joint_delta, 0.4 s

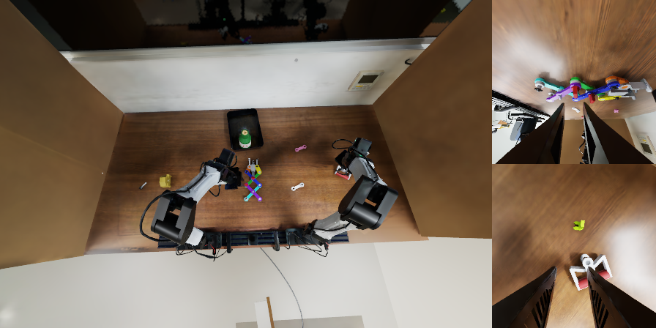R joints -31 103 62 -23 11 21, 344 -488 75, 28 -39 -88, -81 -59 1, 43. L joints -24 96 56 -38 28 -111, 257 47 75, -5 -50 -86, 100 -9 -1, 26. Camera 28 26 910, 37 0 -93, -4 -100 -1

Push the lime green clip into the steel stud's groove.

R484570548559525523499 L500499500500500500501
